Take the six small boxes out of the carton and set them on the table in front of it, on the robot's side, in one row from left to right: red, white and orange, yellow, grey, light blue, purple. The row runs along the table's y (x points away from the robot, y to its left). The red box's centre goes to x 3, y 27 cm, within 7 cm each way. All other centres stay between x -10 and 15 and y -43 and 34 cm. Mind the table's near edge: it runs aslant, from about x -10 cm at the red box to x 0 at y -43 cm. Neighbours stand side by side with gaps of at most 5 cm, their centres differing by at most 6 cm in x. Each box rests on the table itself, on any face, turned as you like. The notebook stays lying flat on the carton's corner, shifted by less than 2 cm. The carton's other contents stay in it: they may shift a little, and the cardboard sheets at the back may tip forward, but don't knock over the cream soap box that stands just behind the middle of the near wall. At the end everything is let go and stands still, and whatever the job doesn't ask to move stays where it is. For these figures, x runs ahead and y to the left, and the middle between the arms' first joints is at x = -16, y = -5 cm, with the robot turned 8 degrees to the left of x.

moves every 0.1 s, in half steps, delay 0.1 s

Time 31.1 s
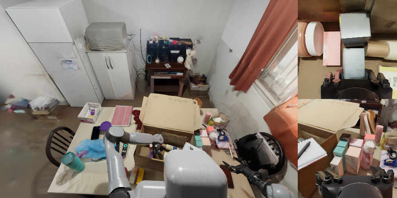C546 R639747332474560576595502532090e624711190 L519813376504598519598499480048e441692348

L500498500500500500460e486524495
L500476502502498496460e469518490
L504456502504496492460
L500414508509498485490
L498384508513500481490
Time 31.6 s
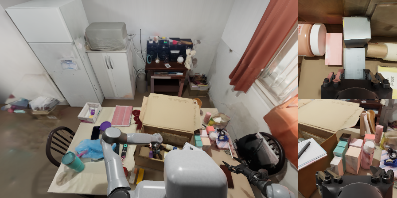C546 R639747332474560576595502532090e624711190 L519807376508598521598496482043e435693346

L500360500515506477490e405466448
L505352486514514473490e400472438
L510354469510520471490
L518354459510526473490
L525360444508528473490
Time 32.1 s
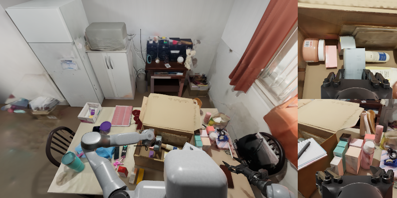C546 R639747332474560576595502532090e624711190 L519773373531591527593477471043e413683332

L526366436506530474490
L525378418503532476490
L525386408501532478490
L523422384495530482490e469470450
L520450369493528484490e475470455
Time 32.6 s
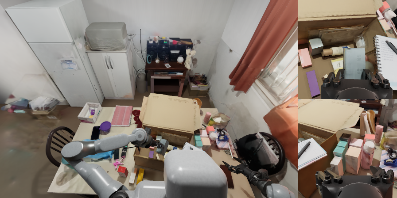C546 R639747332474560576595502532090e624711190 L526743352557581515574457448043e400678317

L509492355486526493490
L503516354480526499490
L496544370476522505490
L489560386477516509490e515478513
L479594423481508517490e530472532
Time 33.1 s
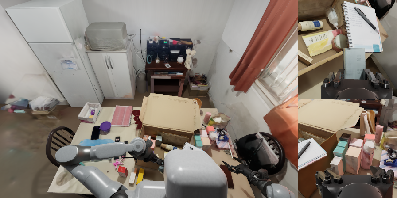C546 R639747332474560576595502532090e624711190 L529744318561579489561445443043e398675314

L471620456485502525490
L471638482492490531490
L474646498500482534490
L468638502508476538490e583516583
L460630508514470539490e591528583
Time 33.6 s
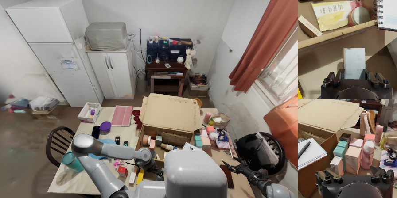C546 R639747332474560576595502532090e624711190 L523776311542590489577458452043e411675328

L462614506518472535490
L468604502516472531490
L480588503516476527490
L488580505515480523490e577592542
L496568504511486517490e560588526
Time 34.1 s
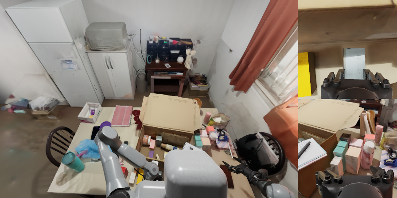C546 R639747332474560576595502532090e624711190 L515802314515598512595489472043e434687345

L502560500509488512490
L502540506508492508490
L498528500504496506490
L500512504
L500504502
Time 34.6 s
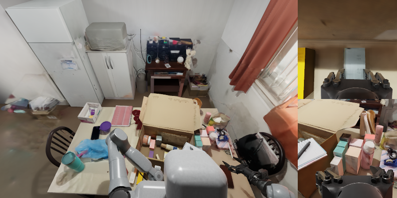C546 R639747332474560576595502532090e624711190 L515813315505598519598499479043e445700349

hold
hold
hold
hold
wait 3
L500500500500500500524
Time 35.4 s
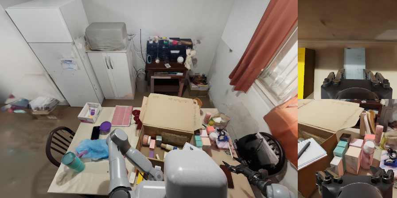C546 R639747332474560576595502532090e624711190 L515814315505598519598499479043e445700349

L500500500500500500524
L500478500496502496522
L500456500494506494507
L504420508489514485500
L509398510485522477500
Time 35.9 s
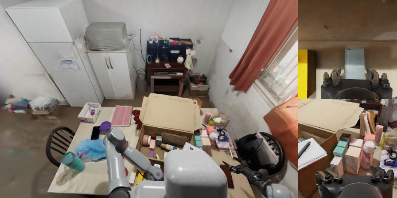C546 R639747332474560576595502532090e624711190 L515808314509599515597495475066e438695347

L513388519486524473500e367436426
L519390517488528469500e377456415
L519384513488526465500
L513376513490524467500
L511366517498520468500
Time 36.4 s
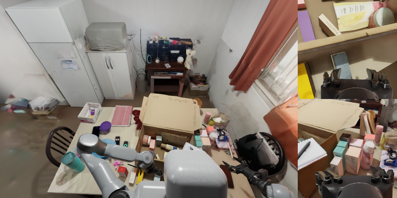C546 R639747332474560576595502532090e624711190 L518783316533594497585469457066e411682330

L513358521504514472500
L508374542513504479500e460452428
L504394562521496485500e472452440
L487440585520488495500
L478476601516484501500
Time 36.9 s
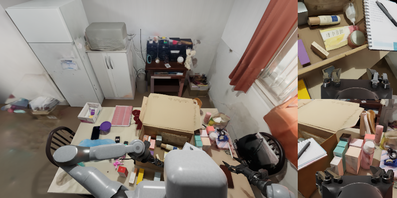C546 R639747332474560576595502532090e624711190 L520750326552585500572456446066e397671310

L461524613511480511500
L449556615503476518500e521472521
L442588600495474520500e534470536
L435602590493472522500
L442620572489474523500
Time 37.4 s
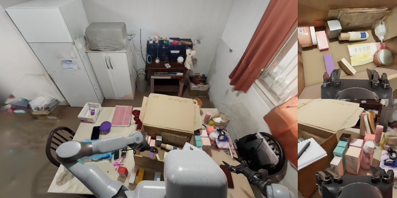C546 R639747332474560576595502532090e624711190 L509761353540591514586468459066e401668314

L452628563489476523500
L471626544489480519500
L488620527491484515500e562526568
L501598512495490510500e553528555
L504580504494494508500
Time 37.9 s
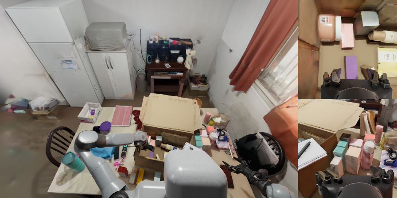C546 R639747332474560576595502532090e624711190 L502790365523597512595480477066e413672330

L506552502496496504500
L502534500
L500514500
L500506498
Le498508500
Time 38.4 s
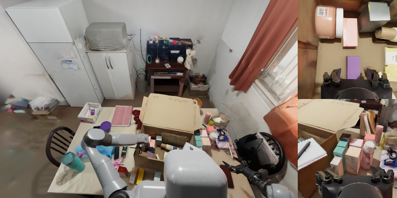C546 R639747332474560576595502532090e624711190 L503800365520597511596482480066e418677335

Le498508500
hold
hold
hold
L502518500500500502487
